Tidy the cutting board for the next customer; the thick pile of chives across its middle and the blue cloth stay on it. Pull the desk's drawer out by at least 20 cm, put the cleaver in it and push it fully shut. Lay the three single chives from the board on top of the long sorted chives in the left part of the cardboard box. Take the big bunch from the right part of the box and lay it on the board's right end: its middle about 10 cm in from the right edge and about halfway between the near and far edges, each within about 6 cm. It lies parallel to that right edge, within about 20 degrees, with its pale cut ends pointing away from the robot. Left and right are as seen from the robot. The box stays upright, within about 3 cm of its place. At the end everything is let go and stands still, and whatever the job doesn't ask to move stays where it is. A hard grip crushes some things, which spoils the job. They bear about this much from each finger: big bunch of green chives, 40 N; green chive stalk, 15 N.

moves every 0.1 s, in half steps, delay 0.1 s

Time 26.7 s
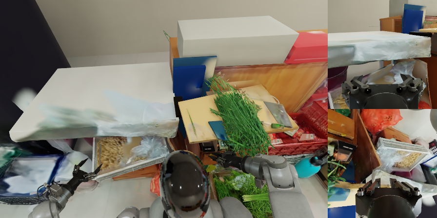C546 R553687349445561558422489438024e582642217 L397710349533526591594499466097e411726208

R463466603519516485500
R465472603513518487500
R469480604507524488500e488434571
R467480604506526490500e501438580
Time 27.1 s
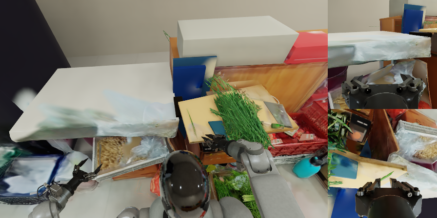C546 R548679373461556573413503451024e579632227 L397710349533526591594499466097e411726208

R448482594498522499500
R450488592492526500500
R459494578483530496500e446448595
R463500562476530495500e474458599
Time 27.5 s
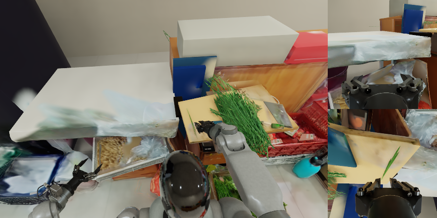C546 R540677392478560577404502471024e571619244 L397710349533526591594499466097e411726208

R463496535482516500500
R479502515485510497500
R493502506491506496500e504492526
R495500503e513496513
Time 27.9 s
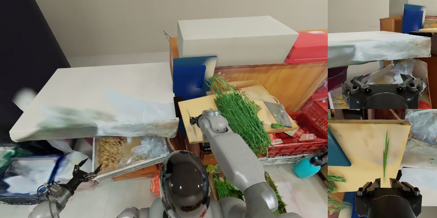C546 R536677399489570571401500484024e567614257 L397710349533526591594499466097e411726208

R494500499
hold
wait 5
R500512508
R502522516
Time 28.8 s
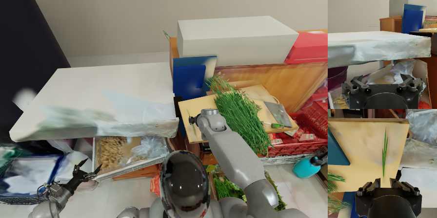C546 R535677399489570570401501484024e569613260 L397710349533526591594499466097e411726208

R502538524500502500500e548492546
R501546529e563492559
R488542517
R493530514
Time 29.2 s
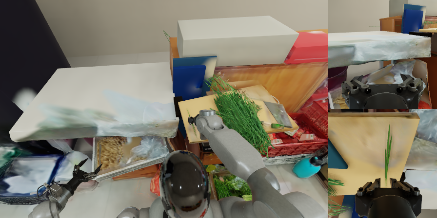C546 R535684405490570571401501485024e575612268 L397710349533526591594499466097e411726208

R497516507e535502527
R500508500e535502518
R493500497
hold
